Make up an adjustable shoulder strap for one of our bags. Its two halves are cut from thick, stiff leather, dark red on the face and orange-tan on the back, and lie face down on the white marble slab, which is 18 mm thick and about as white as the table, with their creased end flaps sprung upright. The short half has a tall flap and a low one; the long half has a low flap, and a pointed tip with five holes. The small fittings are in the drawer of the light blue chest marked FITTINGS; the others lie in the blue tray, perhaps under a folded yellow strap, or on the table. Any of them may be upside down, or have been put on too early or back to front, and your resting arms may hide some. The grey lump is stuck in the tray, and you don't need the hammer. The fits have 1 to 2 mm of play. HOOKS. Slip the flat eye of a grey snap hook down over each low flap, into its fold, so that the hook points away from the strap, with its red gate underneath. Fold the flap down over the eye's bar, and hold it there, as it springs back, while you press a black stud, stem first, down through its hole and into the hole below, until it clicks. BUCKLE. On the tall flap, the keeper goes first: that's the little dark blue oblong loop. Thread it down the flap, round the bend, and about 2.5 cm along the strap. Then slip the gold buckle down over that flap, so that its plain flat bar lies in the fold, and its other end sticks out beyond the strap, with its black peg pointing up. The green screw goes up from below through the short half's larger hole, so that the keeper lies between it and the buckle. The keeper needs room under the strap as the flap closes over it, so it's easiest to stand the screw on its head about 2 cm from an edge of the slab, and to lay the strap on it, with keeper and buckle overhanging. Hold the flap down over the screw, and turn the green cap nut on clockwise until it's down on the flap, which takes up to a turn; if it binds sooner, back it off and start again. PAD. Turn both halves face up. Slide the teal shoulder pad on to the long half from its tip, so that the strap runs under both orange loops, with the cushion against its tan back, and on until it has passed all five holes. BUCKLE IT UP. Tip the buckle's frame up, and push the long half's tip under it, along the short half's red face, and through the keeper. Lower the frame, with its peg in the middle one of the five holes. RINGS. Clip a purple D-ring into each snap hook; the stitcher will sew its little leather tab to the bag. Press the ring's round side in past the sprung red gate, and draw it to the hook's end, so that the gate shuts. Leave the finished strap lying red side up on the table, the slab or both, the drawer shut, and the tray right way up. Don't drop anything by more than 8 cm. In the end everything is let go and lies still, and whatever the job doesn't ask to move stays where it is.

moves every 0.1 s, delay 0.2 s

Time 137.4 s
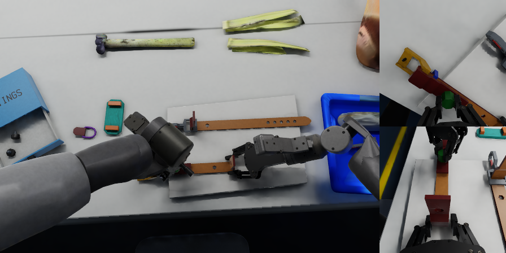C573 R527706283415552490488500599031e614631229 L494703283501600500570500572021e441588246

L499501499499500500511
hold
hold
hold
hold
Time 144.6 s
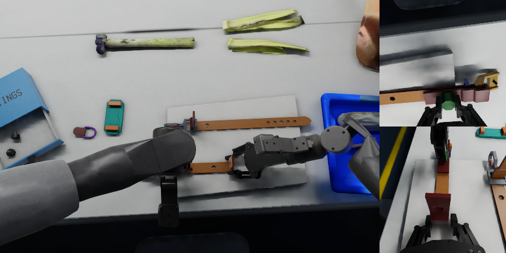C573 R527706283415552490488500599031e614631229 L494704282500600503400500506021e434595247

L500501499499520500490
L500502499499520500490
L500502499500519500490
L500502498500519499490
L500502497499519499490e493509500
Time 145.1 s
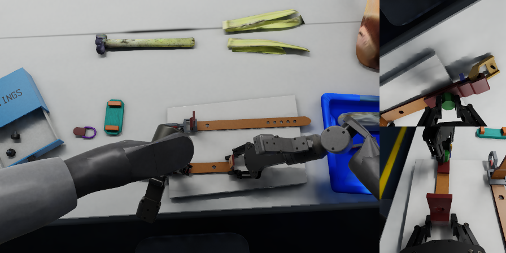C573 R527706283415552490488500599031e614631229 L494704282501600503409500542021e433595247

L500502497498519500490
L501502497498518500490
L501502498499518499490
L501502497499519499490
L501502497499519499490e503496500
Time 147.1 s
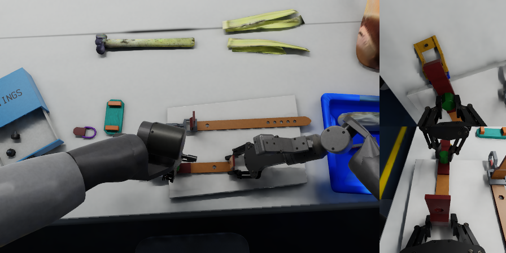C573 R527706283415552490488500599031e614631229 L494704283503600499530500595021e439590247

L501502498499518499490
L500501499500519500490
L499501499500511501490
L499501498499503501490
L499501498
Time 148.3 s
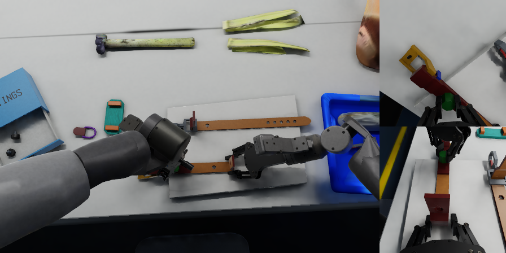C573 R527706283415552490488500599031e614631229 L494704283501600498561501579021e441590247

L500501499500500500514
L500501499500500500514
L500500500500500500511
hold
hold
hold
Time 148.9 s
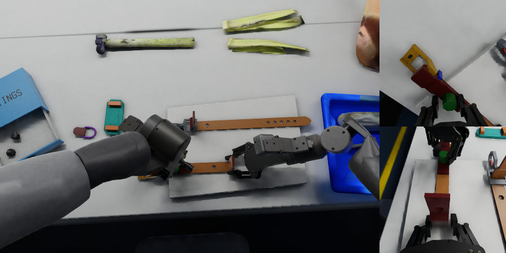C573 R527706283415552490488500599031e615631229 L494705283501600497561501579033e441590247

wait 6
R513492501 L500492500
R526485502 L500483500
R521485504508497499490 L499478500
R507490503514492498490 L499478500
R499491500516489498494 L492487500500492500491
R500492502516490498500 L486496501500484500491
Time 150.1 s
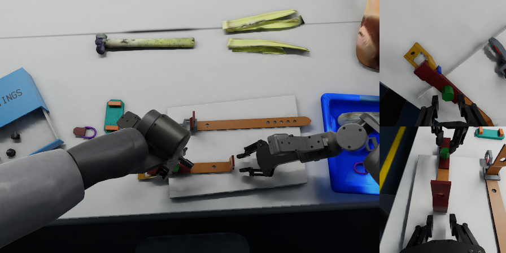C573 R534702284416554490484494599025e618628227 L493698284501600498561501579033e439587246

R501492501516490498500 L482501501499480500493
R500492501516490498500 L482501501499480501500
R500493501516489498500 L481501502499481501500
R501494501515489497500 L482501501499481500500
R502495501515489497500 L482502501500481500500
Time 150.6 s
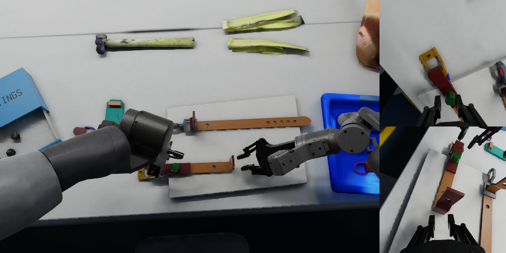C573 R534699284420559490465467588022e619625227 L486696284501600498535502594024e433585244

R501495501515488498500 L482502500499481501500
R502497501515488498500 L483502500499481501500e478514497
R502498502515488498500 L483502501499481500500e476517496
R503498501514488498500 L485503499499480499500
R503498501514488498500 L484502500499480500500
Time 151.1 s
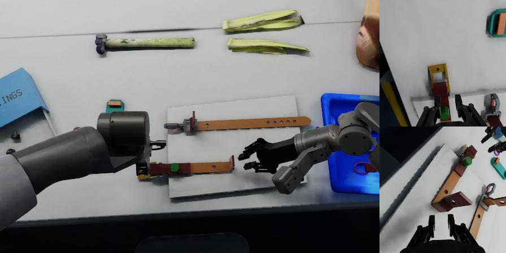C573 R535698284425565491447447566022e619623227 L476696286501600498500502600024e424588242

R504498501514488497500 L483502500499481500500
R505498501514488497500 L483502500499481500500
R506497501514487498500e501505496 L483502500499481500500
R506498501513487498500e501506496 L484502500499481500500e490502495
R506499501512487498500 L484502500499481500500e492499495
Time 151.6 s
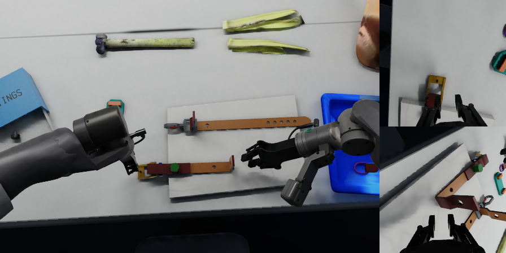C573 R538698284430571492432437536022e620623226 L468696286501600498464503593024e415594239

R507499500513486498500 L480501503500481502500
R508499501513486498500 L480501503500480501500
R509499500512487498500 L483502502500480500500
R510499501512487498500 L482502502499481500500e496492495
R512500501511486498500 L482502502499481500500e501483497
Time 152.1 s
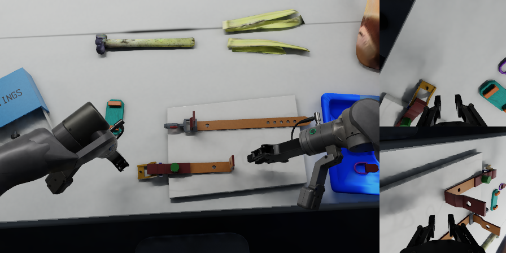C573 R542698285435575492424435502022e620625225 L459697287501600498434503575024e410596235

R512499501511486498500e502496499 L477500506501481503500
R513499501511486498500e503491500 L479501503500481502500
R516499502511485497500 L480501503500481501500
R516499502511485497500 L480500504500480501500
R518499502511486497500 L479500504500480501500
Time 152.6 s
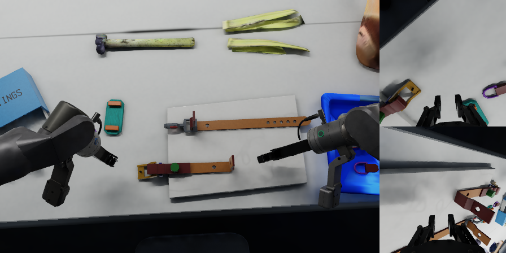C573 R549699286440580492426441468022e621625223 L451697287502600497412503547024e408592233

R520499502511486497500e505479499 L479501504501481501500
R521499503511485497500e504478500 L479501503500481501500e487507492
R524499503511484496500 L480501502500480501500e485512492
R526498503510485496500 L483502502500480500500
R527499503510485497500 L483502501499481500500
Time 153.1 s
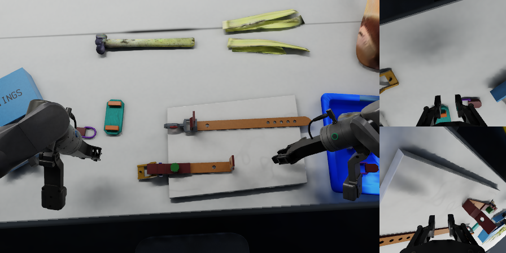C573 R558699287446584493437454438022e623618223 L442697288502600498401502513024e405591230

R528499504510485497500 L481502502500481501500e488511492
R530500504509484496500 L480501503500480501500e485515491
R532500504509484496500 L484502501499480499500
R533500505509485497500 L483502502500480500500
R535501504509485497500 L482502502500480501500
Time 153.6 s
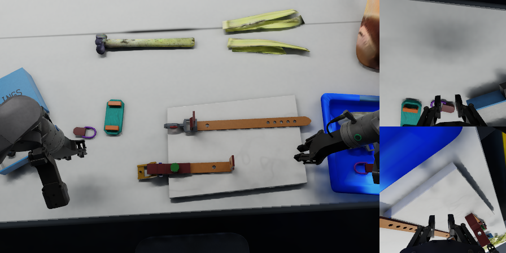C573 R572699289453588493457470415022e625613222 L433698289502600498403501477024e399596226

R537501504508484497500e500486501 L481502502500480501500e491509493
R538501504508484497500e499485503 L482501503500481500500e491510493
R540500506508485496500 L484502501500482499500
R526500504505491497500 L489501500500488500500
R525501503504492497500 L489501500500489500500
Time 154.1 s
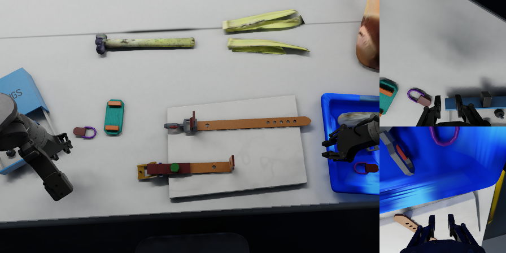C573 R590700292458591494484486402022e625609221 L425698290502600499417501445024e396598223

R531502503505487497500 L487502501499486500500
R529502503504490498500e496490507 L488502501499488500500
R528502503504491498500e495489508 L488502501500488501500
R536500504506488496500 L486502500500485501500
R532500504505490497500 L488502500499487500500
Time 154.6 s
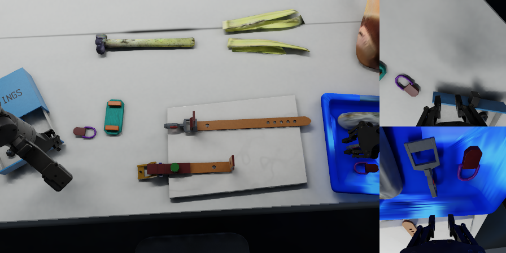C573 R603700294462592494503495400022e624608223 L419698291502600499431501428024e395599222

R516501502502495498500 L486502500499486500500
R504502500 L483502501500482500500
Re496490506 L481502501500480500500
Re495488507 L482502501500480501500
R502499500 L482502501500481501500
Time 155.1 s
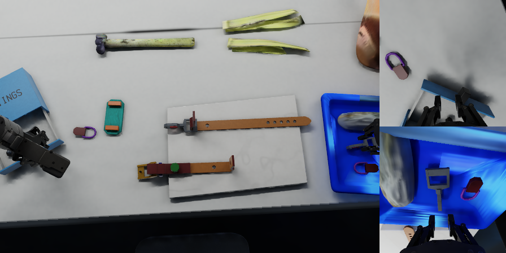C573 R612701295466594496514500401022e623606224 L412698292502600500454501411024e394600221

L482502501500481500500
R498498502 L481503501499480500500
R500498501 L482502502499480500500
R499498502e496494504 L482502502500480500500
R499499502e496494505 L483502502500481500500
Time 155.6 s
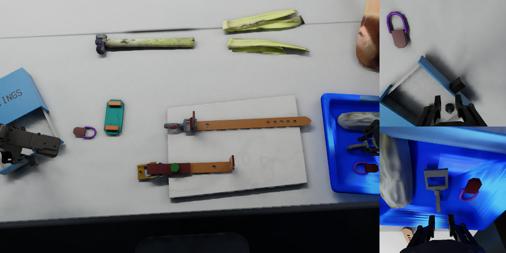C573 R613701295466594495514500401022e622604226 L403699293501600500489500401024e393601220

L482502501500481500500
L482502502500480501500
L483502502500481501500
L486502502500485500500
L489502502500488500500
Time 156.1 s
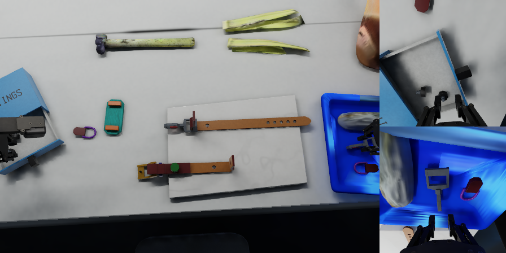C573 R612701295466594495514500401022e621602227 L394699294501600500524500403024e393603220

L493502501500494500500
L495502501500495500500
L495502500500493500500
L493502501500492500500
L493501501500492500500
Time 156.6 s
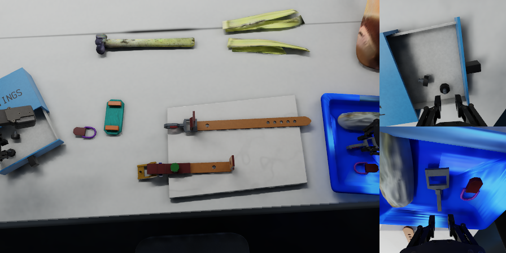C573 R612701295466594495514500401022e621602227 L390699295501600501540500408024e393604220

L493501501500492501500
L496501500500496500500
hold
hold
L500502499
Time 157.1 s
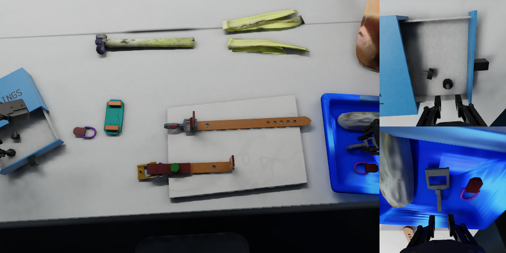C573 R612701295466594495514500401022e621602227 L387699296500600501550501413024e393604221

L500502499
hold
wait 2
R498506501 L501507499
R497511501 L501513499
R497513500 L500514499
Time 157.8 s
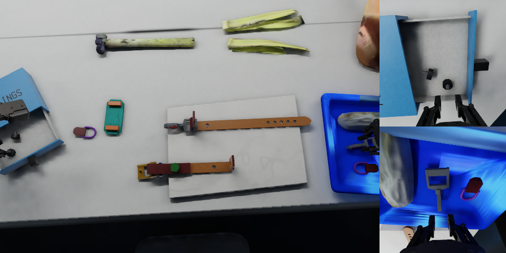C573 R612701295466594496514500401022e621602227 L387700295501600501550500413024e393605221

R498511500 L501511500
R498507499500499500500 L501506500
R498506499 L501506500
R498507499 L500507501
R498508498 L500508500
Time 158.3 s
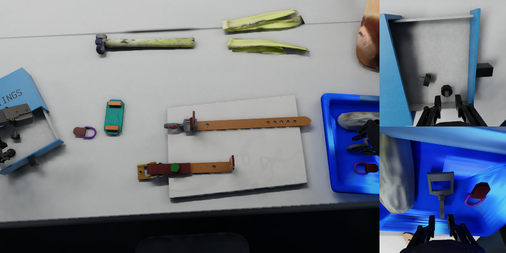C573 R611705296466594496515501401022e620604229 L387705295501600500550500413024e394607222

R498508498 L500507501
R498507498 L501506501
R499505498500500500478 L501504501500500501475
R500502499500500500478 L500501501500500501475
R501501498499500500489 L500500501500500500486
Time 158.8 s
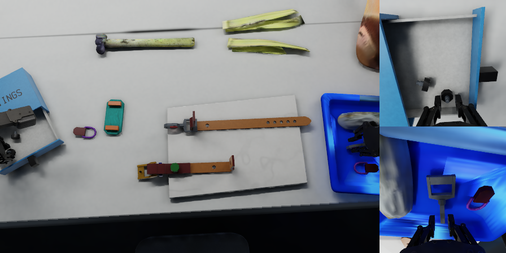C573 R610708296466594496515501401016e619605229 L387708295501600500550500413019e394608222

R501501498499500500494 L500500501500500500494
R500501499500500500494 L500500500500500500494
R500501499500500500494 L501500500500500500494
hold
hold
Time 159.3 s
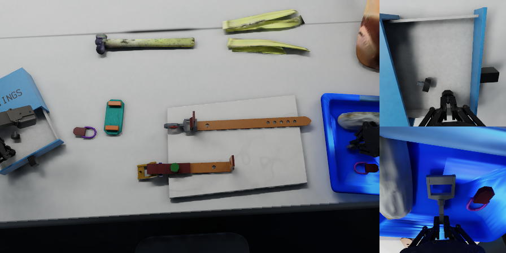C573 R610708296466594496515501401007e620605229 L387708295501600500550500414007e394608223

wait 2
R500486499
R500471499
R494467503499508499494
R489472502497515497494
R484482500496517497494
R483489500497517498494
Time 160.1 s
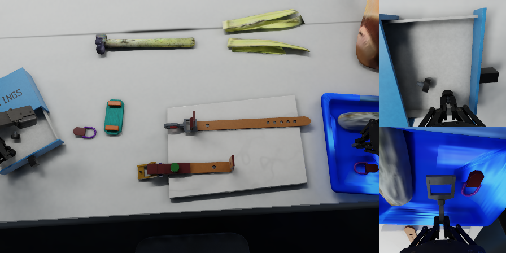C573 R609700295468594496506498400007e622601226 L387708295501600500550500414007e394608223

R484493499497518498494
R485494499496518497494
R484494499496518497494
R483494499497518497494
R483494499497518498494
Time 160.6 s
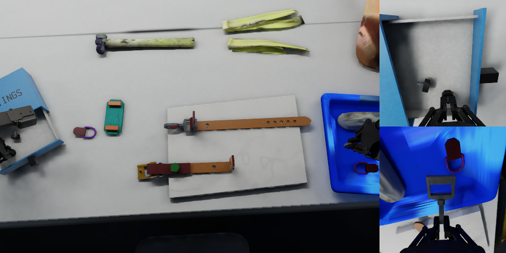C573 R602696294472596498473491404007e624597222 L387708295501600500550500414007e394608223

R483493500497518498494e504505495
R484494500498518498494e504507495
R483495499498519498494
R484496498497519498494
R483495499498518498494
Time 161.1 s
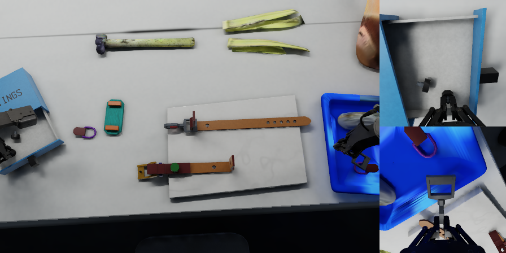C573 R594694292478597502441488420007e625597220 L387708295501600500550500414007e394608223

R484495498498518498494
R484495498498518499494
R485496498498518499494
R485496498498519498494
R484496498498519498494e497495504
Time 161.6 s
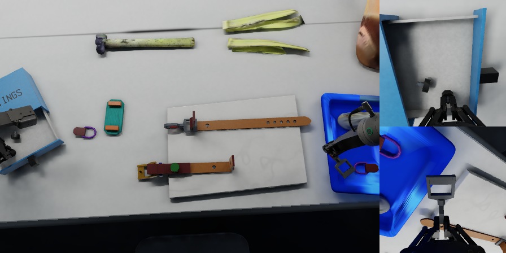C573 R586692291483598504417488446007e625600220 L387708295501600500550500414007e394608223

R484496498499519498494e495486506
R486494499499520497494
R487494499499519497494
R487494500500518497494
R486495499500519498494
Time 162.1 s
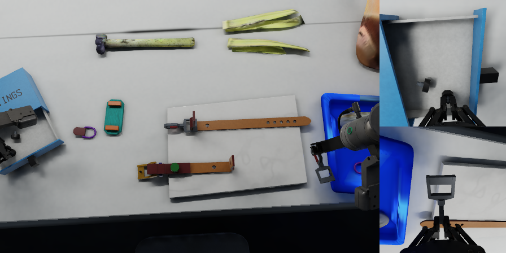C573 R578691289487599506403489479007e624598222 L387708295501600500550500414007e394608223

R486494499500519498494
R486495499500518498494
R485494499501518498494
R485495499501519498494
R484495498501519499494
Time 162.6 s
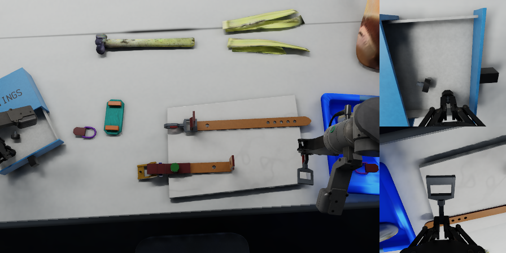C573 R571689288493599509401492515007e621593225 L387708295501600500550500414007e394608223

R484495498501518499494
R484494499501518499494
R484494500501519499494
R484494499502519500494
R484495498502518500494
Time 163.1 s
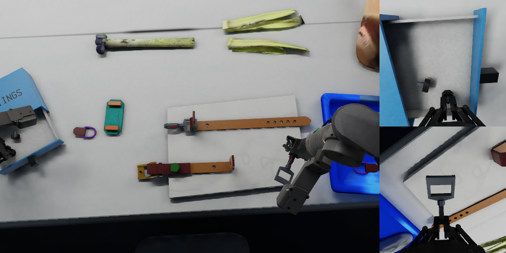C573 R564687287500599511413494548006e618591229 L387708295501600500550500414007e394608223

R484496497502518499494e488490510
R484496498502519499494e486488511
R485494499502519499494
R485495499503519499494
R484495499503518500494
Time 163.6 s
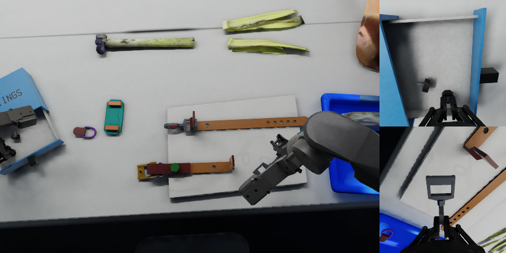C573 R556685286505599514435493576006e612588233 L387708295501600500550500414007e394608223

R483496498503518500494
R484495499503518500494e486494510
R483496498503518500494e485494510
R491496500503510500494
R491496500502508500494
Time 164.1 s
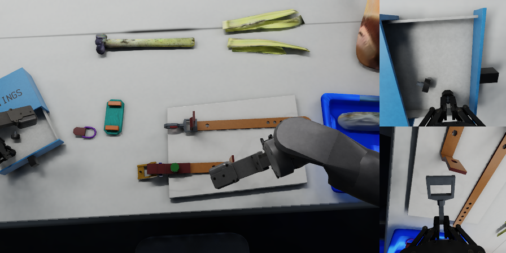C573 R549684284511598516465489593006e606587238 L387708295501600500550500414007e394608223

R492497499502512500494
R490497500503511500494
R493498500502506500494
R493500499501505501494
R494502499501508501494e493499505
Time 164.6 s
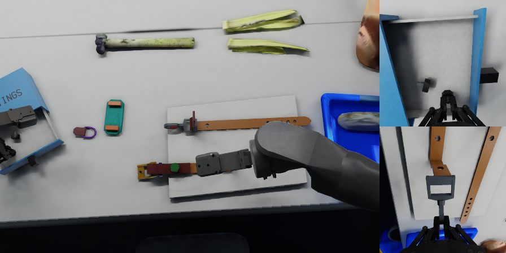C573 R545682284514597518483485597006e602587241 L387708295501600500550500414007e394608223

R493503499501509500494e492500506
R495502501502508499494
R495501501501504500494
R498500500
hold
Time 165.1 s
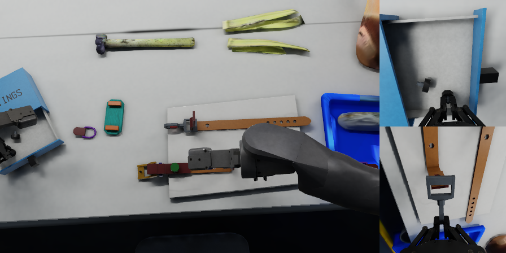C573 R542684283516597518495483598006e600589243 L387708295501600500550500414007e394608223

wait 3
R503501501
R505503500
R507505500500500499494
R505504500e497494500
R503505500e496493501
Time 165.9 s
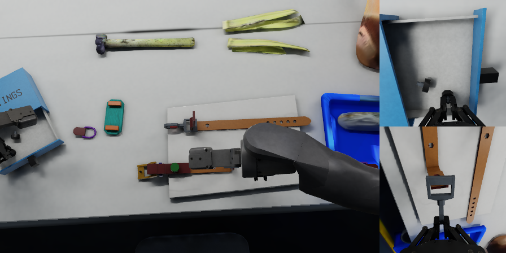C573 R543684283516597518496483598006e600589243 L387708295501600500550500414007e394608223

R502504502
R502504501
R501503501
R500502502
R500501502e493491501
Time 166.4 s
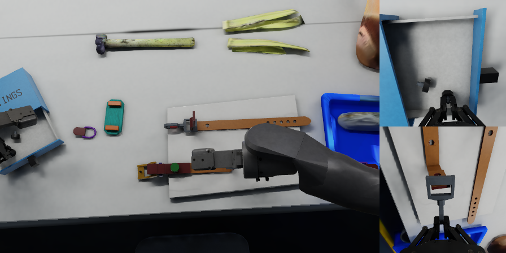C573 R544686284517597518495483598006e599588243 L387708295501600500550500414007e394608223

Re493491501
R502499503
hold
hold
hold
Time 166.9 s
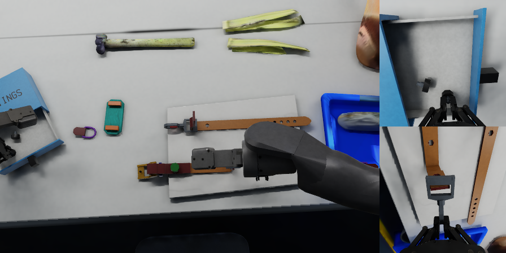C573 R544687284517597518495483598006e598586243 L387708295501600500550500414007e394608223

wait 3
R500501500
R500503500
R500505500495500500494
R500506499490500500494e482488505
R501504502488501500494e478486507
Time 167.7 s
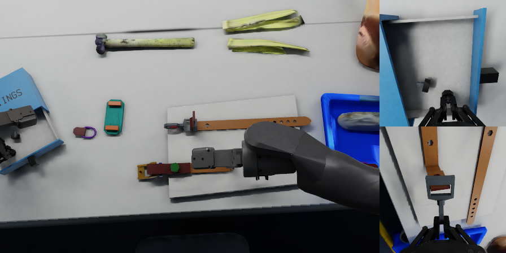C573 R544687284516597517495484599006e597586243 L387708295501600500550500414007e394608223

R502502503488501499494
R502501503493501499494
R501500503
hold
hold
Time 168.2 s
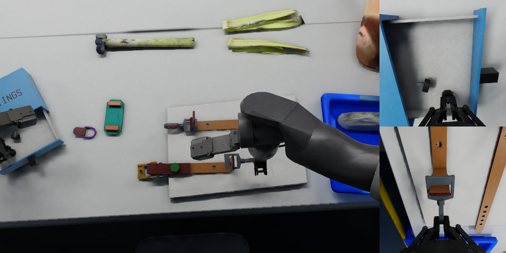C573 R544689284517599500496501600006e589582246 L387708295501600500550500414007e394608223

hold
R500514499
R501524499
R501524496
R502519497
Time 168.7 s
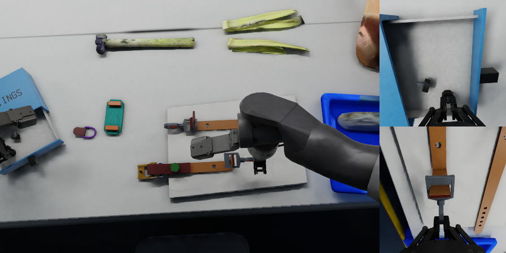C573 R544692284517599500496501600006e589584247 L387708295501600500550500414007e394608223

R502517498500501498494
R503515499
R502512499500500498494
R503510499
R502506499
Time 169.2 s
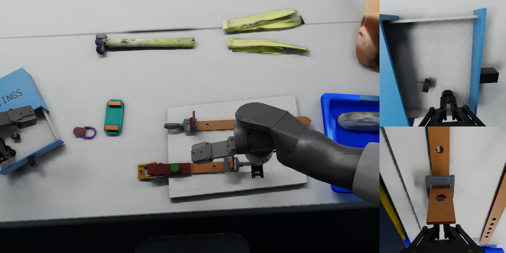C573 R545701284519598500497501600006e588589249 L387708295501600500550500414007e394608223

R502505500500500497494
R502506500500500495494
R502508499500500495494
R503508499500500495494
R502505500500500497515
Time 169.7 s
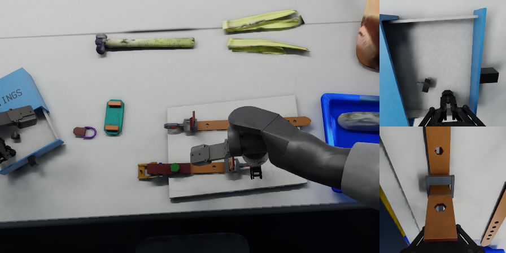C573 R545704283523597500496501600006e585591250 L387708295501600500550500414007e394608223

R501503500500500499515
R501501500500500500512
hold
hold
hold
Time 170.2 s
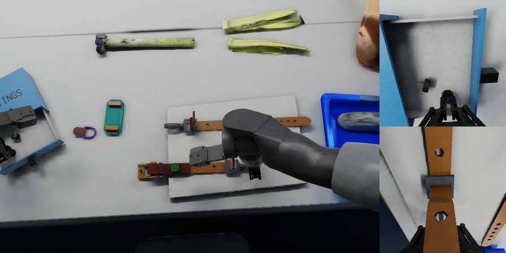C573 R546705283527596500497501600020e583592251 L387708295501600500550500414007e394608222

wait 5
R496486500 L500485500
R492472500 L501470500
R489462503503505505514 L515464501503501494493
R488461504506511511514 L529467500505503488493
R491465504506512513509 L535475499505503486493
R490469503505511512500 L536482499505503486493
